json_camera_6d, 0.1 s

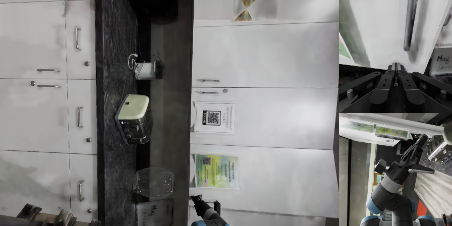R 157 555 883, -37 0 93, -3 100 -1, 1. Camera 394, 100 2 -9
{"arm": {"position": [0.157, 0.555, 0.883], "rotation": [0.928, 0.031, 0.372, -0.029, 1.000, -0.010], "gripper": 0.001}}

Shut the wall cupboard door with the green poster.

{"arm": {"position": [0.160, 0.559, 0.907], "rotation": [0.928, 0.019, 0.372, -0.027, 0.999, 0.016], "gripper": 0.000}}
